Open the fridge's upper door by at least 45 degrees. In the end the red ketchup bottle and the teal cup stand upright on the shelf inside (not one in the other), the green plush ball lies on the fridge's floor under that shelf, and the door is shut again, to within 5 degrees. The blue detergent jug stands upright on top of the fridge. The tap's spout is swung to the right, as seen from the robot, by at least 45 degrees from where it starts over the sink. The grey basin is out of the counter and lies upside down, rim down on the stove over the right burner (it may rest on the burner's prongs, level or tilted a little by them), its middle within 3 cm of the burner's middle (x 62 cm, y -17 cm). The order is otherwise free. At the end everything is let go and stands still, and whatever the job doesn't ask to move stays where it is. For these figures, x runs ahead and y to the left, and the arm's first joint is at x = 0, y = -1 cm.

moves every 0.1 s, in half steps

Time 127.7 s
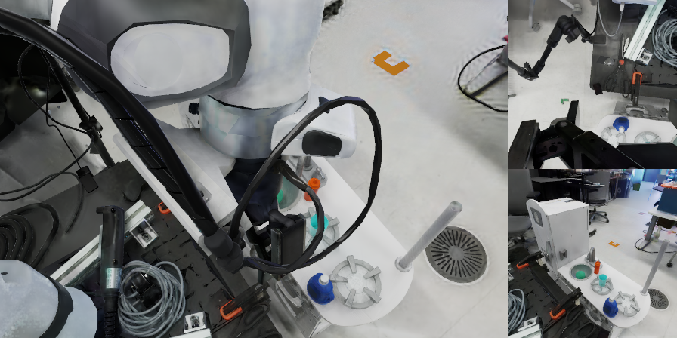C558 R499617289492595469438519576088e391540273

R508526514505500496500
R514552529509502493500
R520576542514504490500
R514566538512504492500
R513570540512506492500
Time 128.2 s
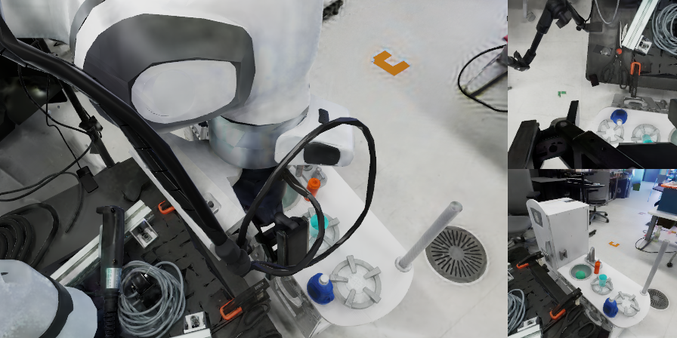C558 R502625293495596473438518576088e392539274

R517572545516506489500
R518582551517506487500
R511564541514506492500
R512568542514506492500
R515570548518506489500
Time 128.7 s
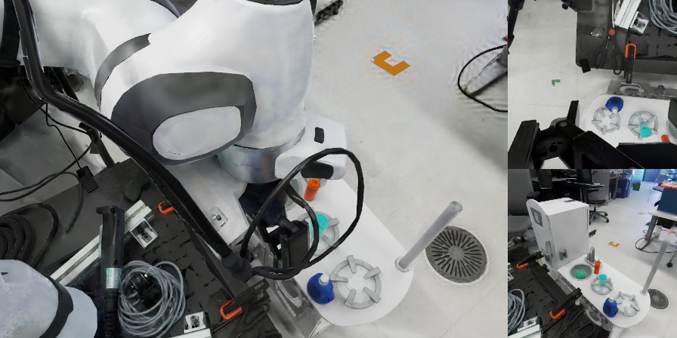C558 R505637300500598480440516579088e396538275

R519580553520506488500
R511564541514506492500
R512568542514506492500
R515570546516506491500
R519580553518506489500
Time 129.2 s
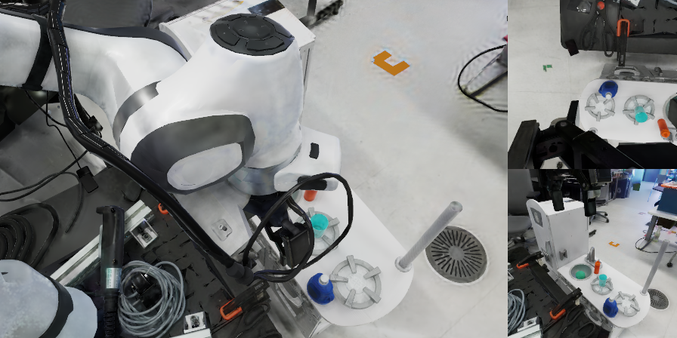C558 R509650307506599488442514580088e401537277

R511564541514506492500
R512568542514506492500
R515570546516506491500
R518580551518508491500
R513564540515506494500
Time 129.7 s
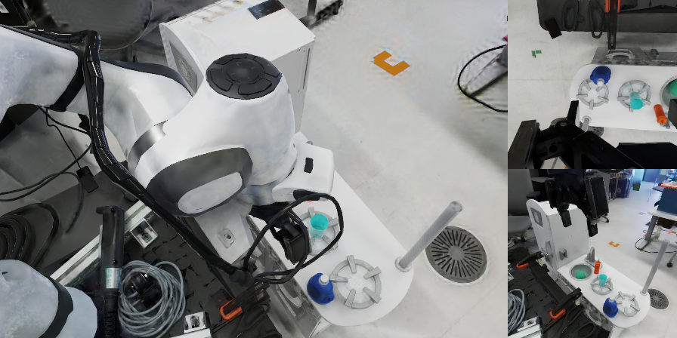C558 R512663314512599495444511582088e410536280

R513568540515506494500
R518570543516506491500
R520578549518508489500
R513564538512508492500
R513568538512506492500
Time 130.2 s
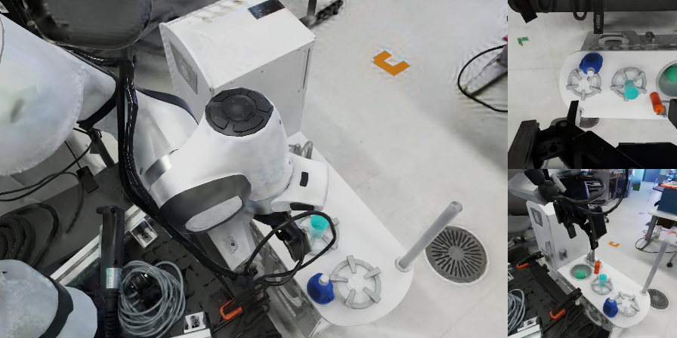C558 R515675321517598503446507584088e423536286

R518570543514506492500
R520574544516506491500
R516564535511504493500
R516560527509502493500
R517550522507502494500
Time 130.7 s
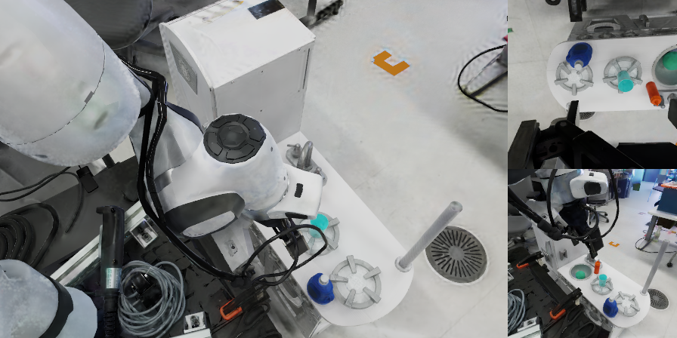C558 R517686328522597510449502586088e436538294

R519544524507500494500
R520538521504500493500
R523532515505500495500
R521526509505500495500
R521522507505500495500
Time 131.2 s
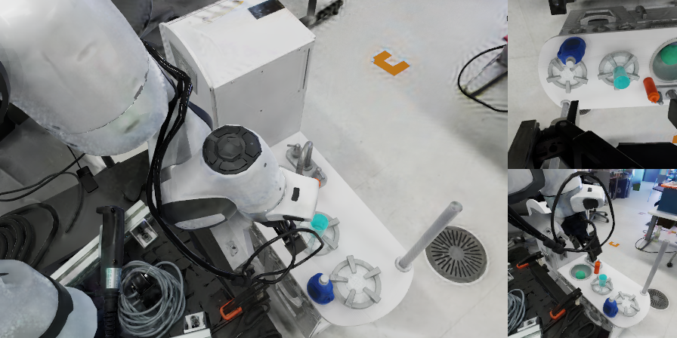C558 R518692332524596514450500587088e445542299

R518518505
R517518508
R515518508503500495500
R512512507
R511508503
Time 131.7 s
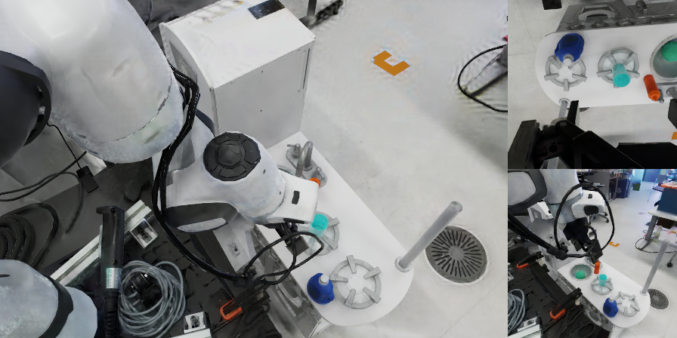C558 R519696333526595515450500587088e449544299

R511504501
R511500501
R510498499
R508498500
R508500498
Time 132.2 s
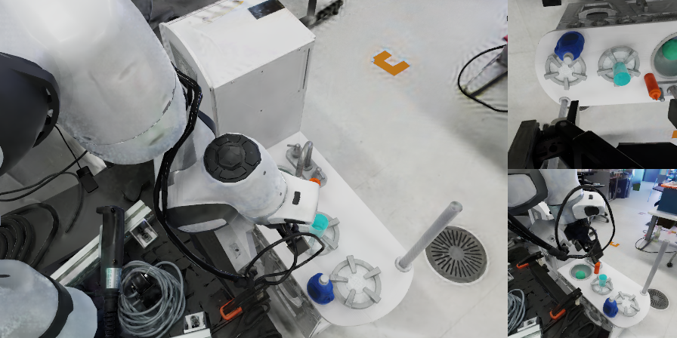C558 R520696333526595515450500587088e450544299

R504500499
hold
hold
hold
hold
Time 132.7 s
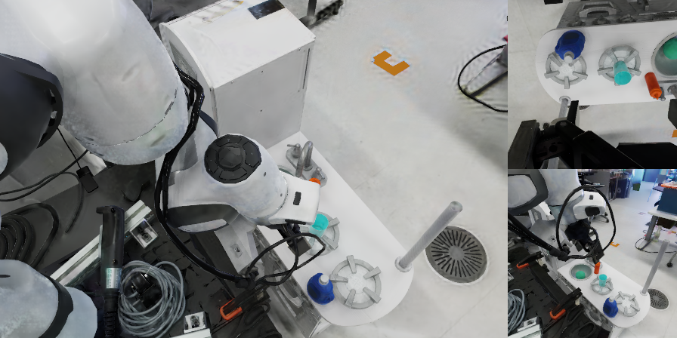C558 R520696333527595515450500587088e452545299

R516524491499492502478
R531548483495484505478
R546572477494476508482
R539564483496480507492
R540572481496480507500
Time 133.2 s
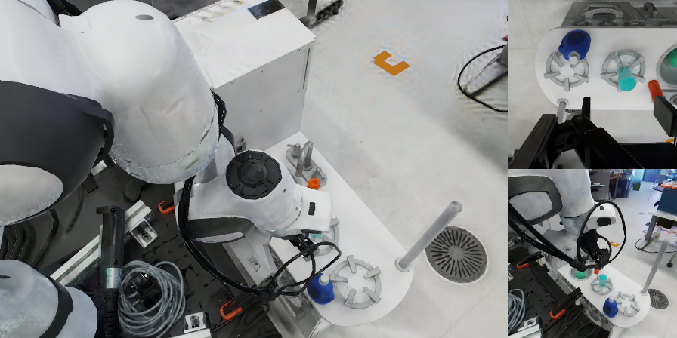C558 R525702331524596515443501582066e459549297

R542576480494476508500
R548582479494472508500
R536564482494478508500
R538570479494478510500
R539572477492476510500
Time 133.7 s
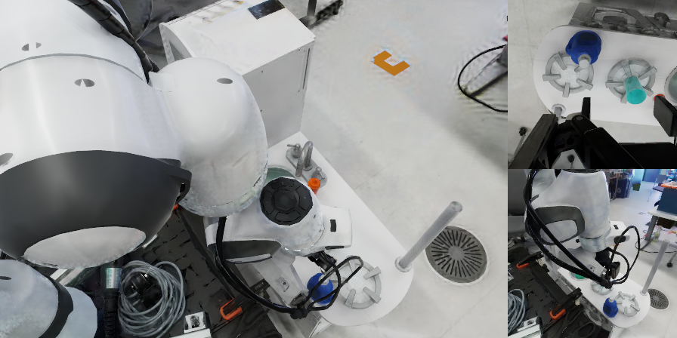C558 R533715327520597516433502574066e472559295

R541576476492472510500
R533564478494478510500
R530560479494480510500
R524552481494482508500
R520546482494482508500
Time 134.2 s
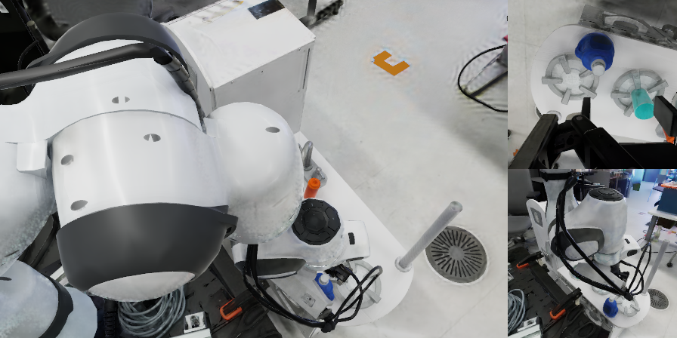C558 R539724324516598516425501566066e480567293

R517540485494484508500
R512534484496486507500
R510530485496488507500
R506526484496488507500
R505524486496488507500
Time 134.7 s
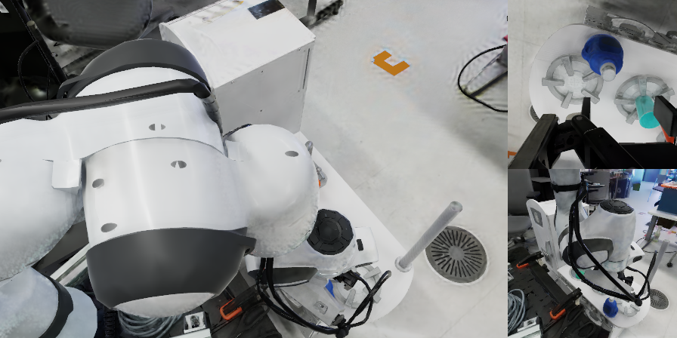C558 R543730322513598516421501561066e484573291

R505522486495490505500
R503520489495490505500
R499516490495492505500
R497512488493492506500
R495508489494494508500
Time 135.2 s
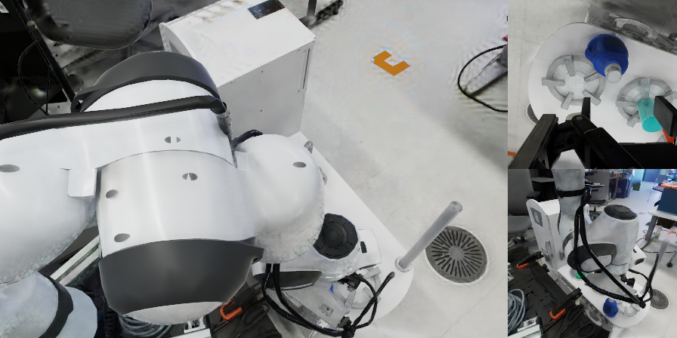C558 R544733322513598516419501559066e485575291

R492506488493494506500
R493504489495494505500
R491504490495494505500
R492502492495496505500
R495500495
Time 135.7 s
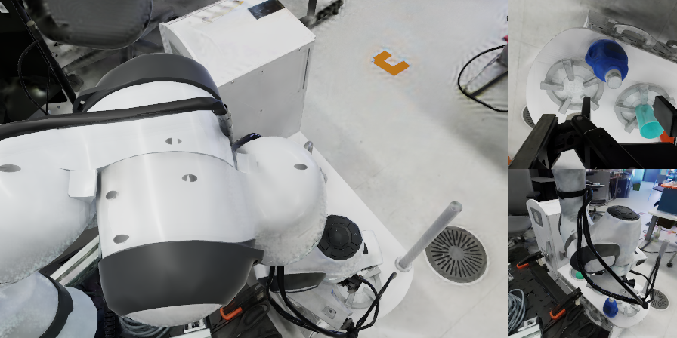C558 R544733321510598515417500556066e485575291

hold
R499496502
R499496502
R499496502
R498496501
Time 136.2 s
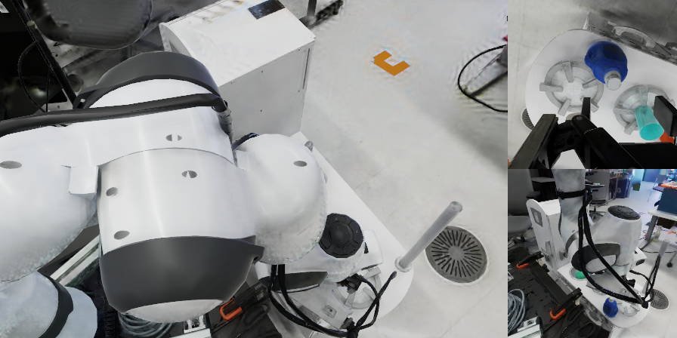C558 R543734321509599514418500557066e485575291

R499496498
R499496498
R499496498
R499496498
hold
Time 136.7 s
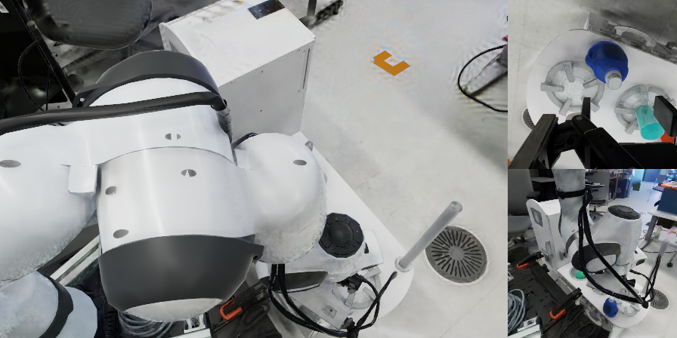C558 R544733321510599514418500557066e485575291

hold
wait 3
R499530504500492500500
R502554508500484500500
R507574509500480500500
R511570509502484499500
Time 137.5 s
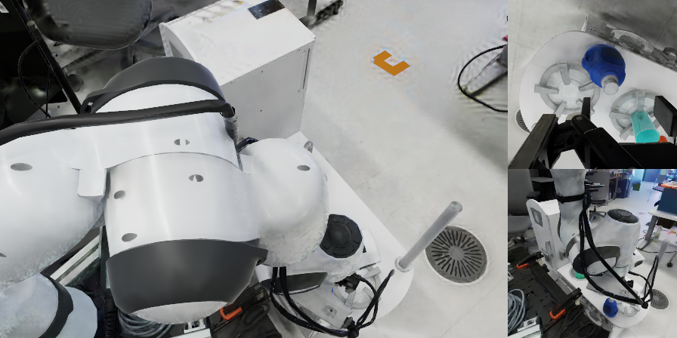C558 R542736321508599514415499553066e486577291

R517572510501484498500
R521566509503484497500
R521560509503484495500
R521556509503486495500
R521550507503488495500
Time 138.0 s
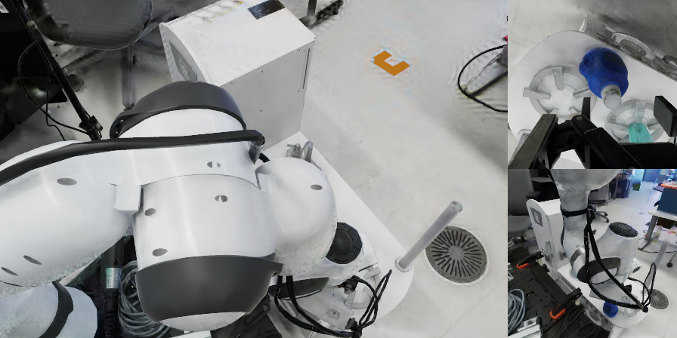C558 R543745322506599514411499546066e490584291

R518540505503492495500
R518538505503492495500
R516536506503492495500
R516538506503490495500
R514540506503490495500
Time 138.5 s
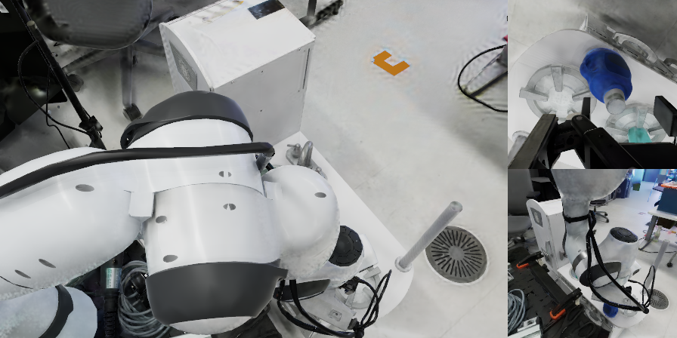C558 R543748323505599514410499543066e491588291

R514536506503492495500
R514530506503494495500
R514524505503494495500
R514522505503496495500
R514520505503496495500
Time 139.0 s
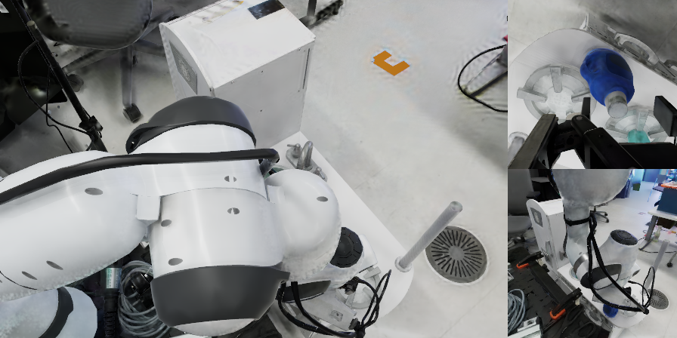C558 R544750323505599514409499542066e492590291

R512520505503496495500
R511518503503496497500
R509514504
R507508502
R505502503
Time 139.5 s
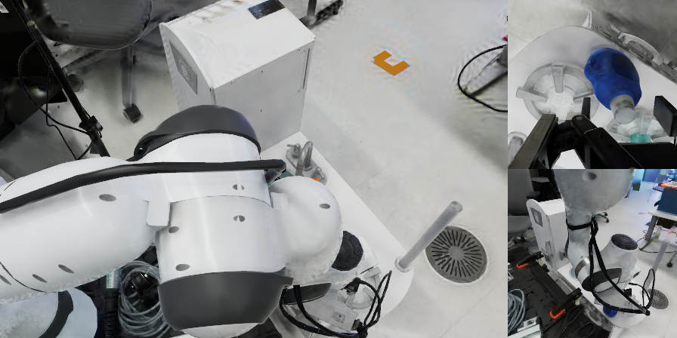C558 R545753323506599515408500540066e493593291

R501498502
R499494504
R497494503
R497494503
R496496501
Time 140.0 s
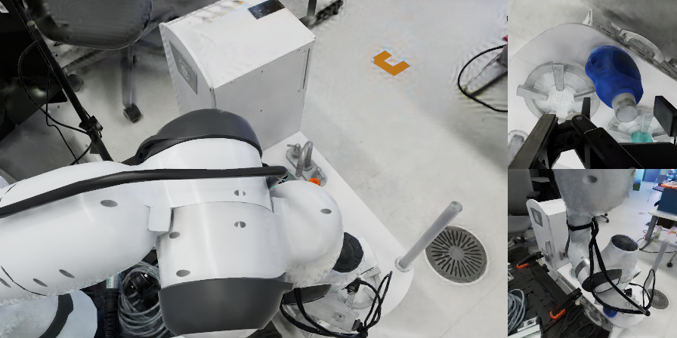C558 R546753323507599516408500540066e493593290

R496496499
R496496499
R498496499
R498496499
R498496499500500500460
R498496499500500500460
R498496499500500500460
